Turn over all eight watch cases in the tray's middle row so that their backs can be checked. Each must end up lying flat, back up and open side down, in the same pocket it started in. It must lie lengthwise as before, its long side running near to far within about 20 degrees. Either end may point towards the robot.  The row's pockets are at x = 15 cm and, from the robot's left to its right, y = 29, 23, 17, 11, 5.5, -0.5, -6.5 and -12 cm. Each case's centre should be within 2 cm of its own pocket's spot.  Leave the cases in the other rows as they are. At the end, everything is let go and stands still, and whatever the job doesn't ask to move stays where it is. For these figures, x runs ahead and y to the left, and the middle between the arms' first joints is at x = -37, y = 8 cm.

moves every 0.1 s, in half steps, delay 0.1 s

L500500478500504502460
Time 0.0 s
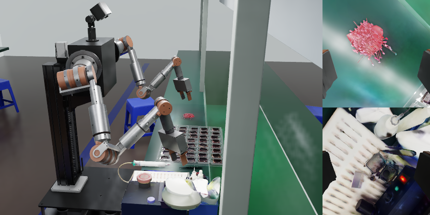C520 R524686581530595499553482417072e449663551 L547686803530595497552482416072e474668780

L504498457502508504460
R496502500 L504498421505520508460
L505498391505530512464e512494495
L505496373506540516479e524490502
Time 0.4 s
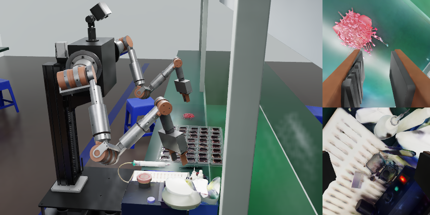C520 R524686581530595499553482417072e449663551 L547687787524597495542486410001e475666776

L505498371510548517500
L505510369510550519500
L501524369510548519500e537474488
L497544390508540515500e529486505
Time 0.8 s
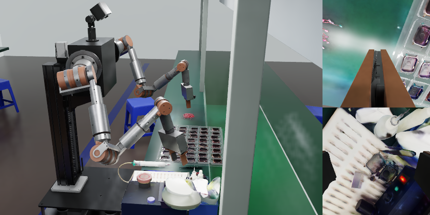C520 R524686581530595499553482417072e449663551 L547690758508600496509495401000e479662773

L495560408507534513500
L494552436507522509500
L494536460505514506500e518498516
L498518484502506504500e519500524
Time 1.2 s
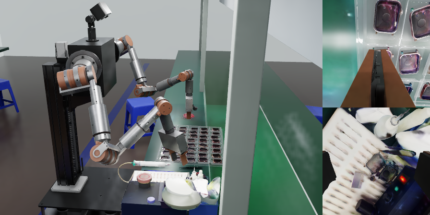C520 R524686581530595499553482417072e449663551 L546700742501600498492498400000e482660772

L502504504
L500498504
hold
L500500504
L500500504
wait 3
L512512499500502500500
L525522493500504500500
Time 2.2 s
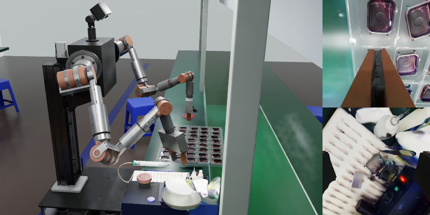C520 R524686581530595499553482417072e449663551 L547702742500600499491499400000e486660776

L537538492500510500500e537488532
L545552489500514500500e546484542
L528550499502508500500
L510540501
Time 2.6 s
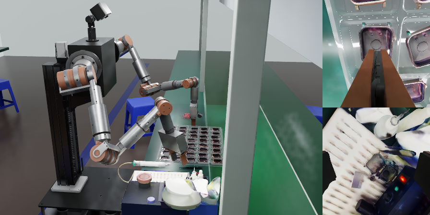C520 R524686581530595499553482417072e449663551 L555711740500600499484499401000e491658780

L502520500
L498506502e505500514
Le507500511
hold
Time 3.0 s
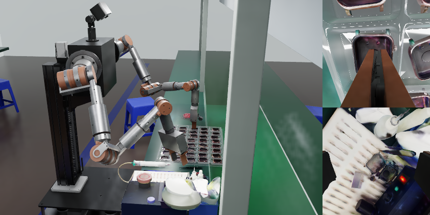C520 R524686581530595499553482417072e449663551 L555714740500600499483499401000e492658781

hold
L500502500
L500504500
L500504500
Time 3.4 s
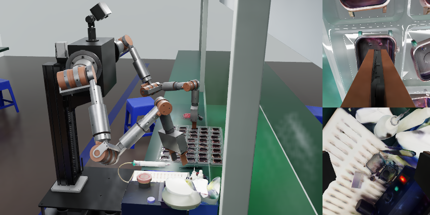C520 R524686581530595499553482417072e449663551 L555714740501600499483499401000e492658782

L500506500e512498521
L500504500e517498526
L500504504
L500506502
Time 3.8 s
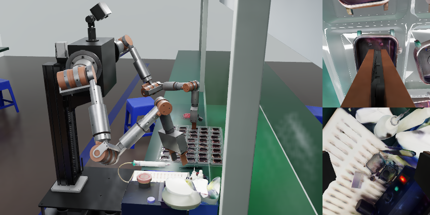C520 R524686581530595499553482417072e449663551 L555715740500600499483499401000e494658785

L500506500
L500504500
L500504500e512496519
L500506500e514496523
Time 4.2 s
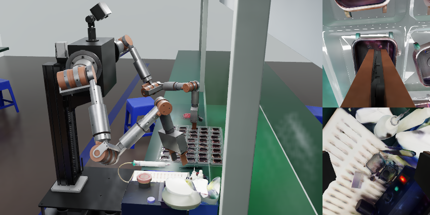C520 R524686581530595499553482417072e449663551 L555716739500600499484499401000e494657786

L500500500
L500500500
hold
hold
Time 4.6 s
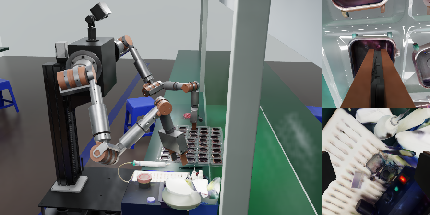C520 R524686581530595499553482417072e449663551 L555716740501600499483499401000e496657788

L500498500
L500496500
L500498500500500500530
L500498500500500500530
L500498500500500500515
L500500500500500500510
L500500500500500500510
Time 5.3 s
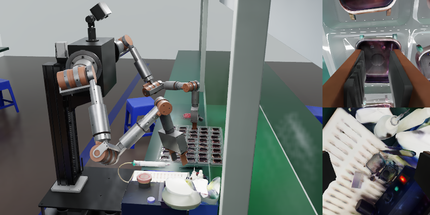C520 R524686581530595499553482417072e450662552 L556715740501600499484499401019e496657788

L500500500500500500510
L500500500500500500510
L500500500500500500510
L500500500500500500510
L500500500500500500510
R502488516502498500495 L500488500500500500510
R503478532502496500494 L500476500500500500510
R510460563506490497500 L497452490484498502510
R513446589510484497500 L494430482468498503510
R519452611514480495500e558484540 L483434449442496508510e483522528
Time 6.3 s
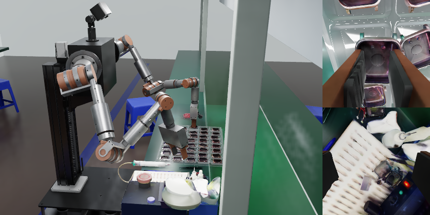C520 R525679593530595504558485420067e457662557 L555705738499599487484487402019e494659789

R523464624516476494500e553486547 L472444416423492512510e460538524
R523482628516472496500 L467460413425492512510
R525498630518472496500 L465472413433494511510
R525504632520470496500 L471482433454496507510
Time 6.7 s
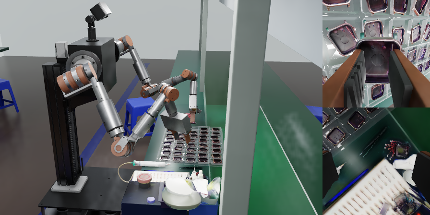C520 R530674621531592522572492431067e466661569 L549696719494578437492437423019e488664792

R525506630520470496500 L481490456476498504510
R523508632520468496500 L490494479490498503510e498506518
R521508633520468494500 L498500496498498500510e509502531
R523506630520468496500 L500504504500500500510
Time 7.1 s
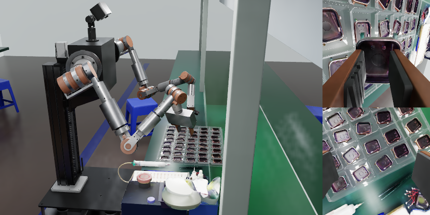C520 R536676648527587542586497449067e469662583 L546694713494570429494429430019e483668792

R523506630520468496500 L498502500500502500510
R523506628520472496500 L500500500500500500510
R521506631518472496500 L500500500500500500510
R521510631516472496500 L500500500500500500510e510498521
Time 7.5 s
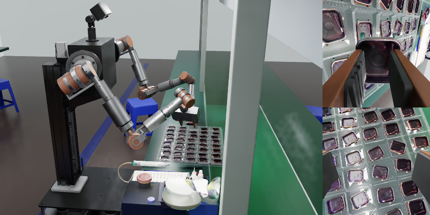C520 R541678676518579559595500470067e472661598 L546694713494570429494428430019e484668795

R521512631516474496500 L500500500500500500510e511498525
R518524619514480499500 L500502502502502500510
R513536605512484499500 L500500500500500500510
R505538572508488499500 L500500500500500500510
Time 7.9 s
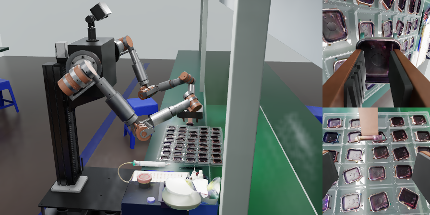C520 R546684701510572569599499486067e475657611 L546695714493570429494429430019e485667797

R500532544504492502500 L500500500500500500510
R500518520 L500498500500500500510
R501502506 L500500500500500500510e505498514
L500500500500500500510e505498512
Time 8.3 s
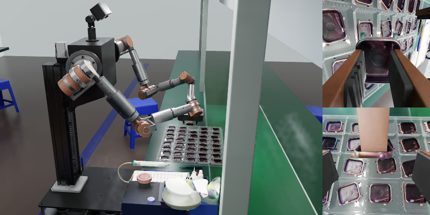C520 R545689706507571570599501490067e476655617 L546694713493570429494429430019e485667797

L500502502500500500510
L500500498500500500510
L500500500500500500510
R499510512 L500500500500500500510
R500520524 L500500500500500500510
